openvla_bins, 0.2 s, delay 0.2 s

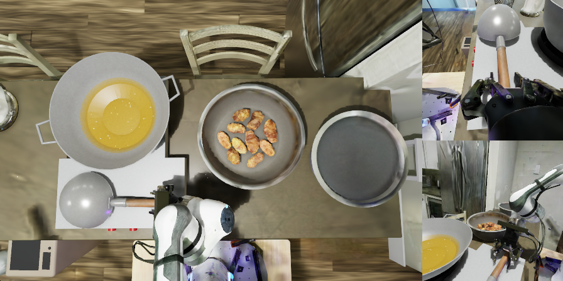R -208 222 899, -74 4 67, 4 -99 10, 62. Camera 1011, -1 -10 -99

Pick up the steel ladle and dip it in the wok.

128 128 129 128 128 128 178
